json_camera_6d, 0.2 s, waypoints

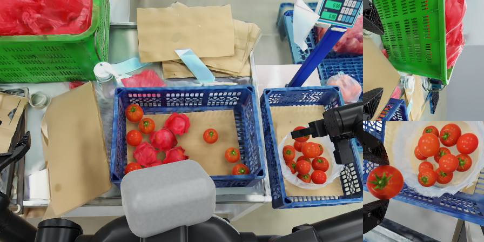R 451 49 1209, -20 20 96, -95 18 -24, 61. L -493 11 953, 33 -74 59, 94 31 -13, 92. Camera 1397, 1 -38 -92
{"right": {"position": [0.451, 0.049, 1.209], "rotation": [0.218, 0.964, -0.150, -0.955, 0.179, -0.237], "gripper": 0.061}, "left": {"position": [-0.493, 0.011, 0.953], "rotation": [0.082, -0.596, -0.799, 0.942, 0.308, -0.133], "gripper": 0.092}}

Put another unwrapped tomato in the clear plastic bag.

{"right": {"position": [0.470, 0.059, 1.240], "rotation": [0.226, 0.965, -0.134, -0.952, 0.190, -0.238], "gripper": 0.058}, "left": {"position": [-0.493, 0.011, 0.953], "rotation": [0.082, -0.596, -0.799, 0.942, 0.308, -0.133], "gripper": 0.092}}
